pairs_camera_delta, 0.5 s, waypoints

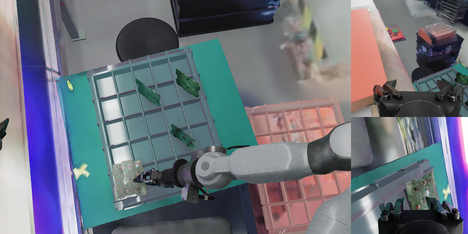R -105 200 1177, -66 22 71, -74 -28 -61, 47. L -366 0 730, 14 -54 83, 98 17 -6, 89. Camera 1216, 0 -35 -94

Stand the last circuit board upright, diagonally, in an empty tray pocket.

R: position x=-10 y=+1 z=+7 rotation rx=+0.1 ry=+0.0 rz=+0.2 grip=+1
